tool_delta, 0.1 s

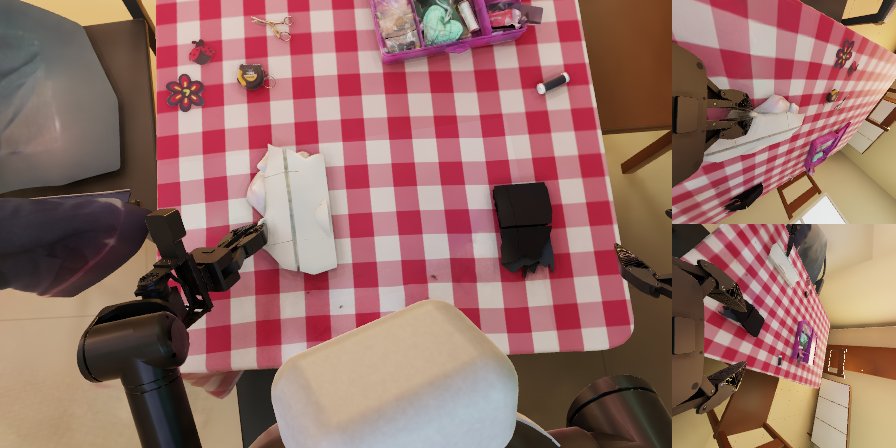R 451 892 193, -42 59 69, 85 0 52, 92. L -136 1059 225, 48 62 62, 84 -53 -11, 9. Camera 1093, 0 98 21, 100 0 0

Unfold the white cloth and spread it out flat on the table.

L519523484507501495491
